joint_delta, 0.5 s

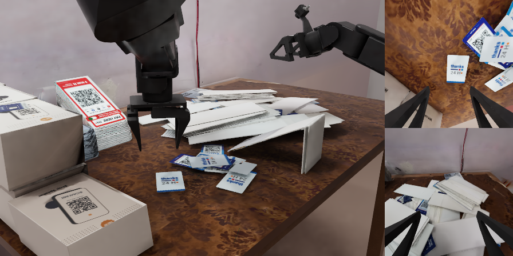R joints 3 4 -3 -112 -6 0 43, 437 -234 193, 92 0 -39, -1 -100 -1, 99. L joints 47 -56 -81 98 66 12 -67, 363 297 83, 2 0 -100, -56 -83 -1, 68. Camera -189 734 358, 68 -65 -33, -69 -72 -1

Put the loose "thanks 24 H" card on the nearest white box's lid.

R498499501498501499504500 L458547471440468487556501
